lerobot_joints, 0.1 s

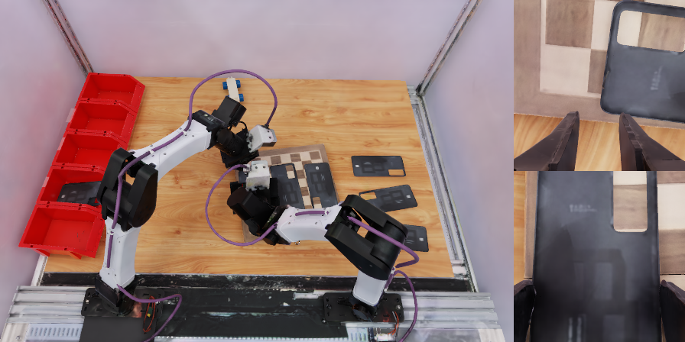R joints 58 101 47 11 42 33, 296 -20 44, 85 11 -51, 13 -99 0, 76. L joints -32 120 98 -43 20 39, 383 18 74, 14 -49 -86, -97 -25 -2, 24. Camera -157 -26 992, 49 0 -87, 2 -100 1
{"right_j1.pos": 58.3, "right_j2.pos": 101.2, "right_j3.pos": 46.9, "right_j4.pos": 10.5, "right_j5.pos": 41.7, "right_j6.pos": 33.0, "right_grip.pos": 83, "left_j1.pos": -32.4, "left_j2.pos": 120.4, "left_j3.pos": 97.7, "left_j4.pos": -43.2, "left_j5.pos": 19.6, "left_j6.pos": 39.2, "left_grip.pos": 26}

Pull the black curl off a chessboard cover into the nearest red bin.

{"right_j1.pos": 58.2, "right_j2.pos": 102.9, "right_j3.pos": 45.8, "right_j4.pos": 7.8, "right_j5.pos": 40.5, "right_j6.pos": 33.0, "right_grip.pos": 72, "left_j1.pos": -33.5, "left_j2.pos": 122.9, "left_j3.pos": 100.8, "left_j4.pos": -43.8, "left_j5.pos": 20.2, "left_j6.pos": 40.5, "left_grip.pos": 25}
